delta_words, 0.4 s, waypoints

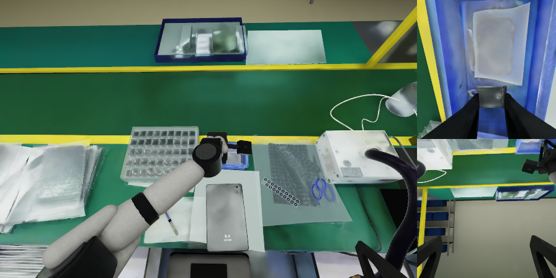R 236 272 -22, 4 61 79, -100 -1 6, 89. L 24 599 262, 13 97 19, -6 20 -98, 25. Camera 652, -2 88 47, 100 3 0

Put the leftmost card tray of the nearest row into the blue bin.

L right 5 down 14 away 3 tipaway 1 close 3
